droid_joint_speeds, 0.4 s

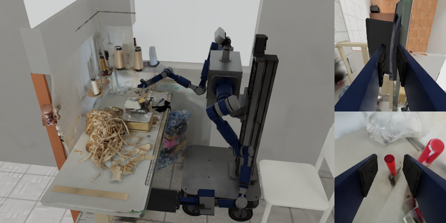R joints -78 107 106 -101 -18 55 8, 632 -356 58, 76 -23 -61, -40 -90 -16, 37. L joints -56 -94 25 -72 -126 80 32, 178 587 -51, 100 1 -8, 8 0 100, 15. Camera 113 1616 1232, 12 -82 -56, -99 -14 0

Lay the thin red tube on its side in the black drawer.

[0.02, -0.02, 0.01, 0.06, 0.01, -0.03, 0.01, 0.57, 0.05, 0.02, -0.04, 0.09, -0.04, 0.11, 0.04, 1.00]
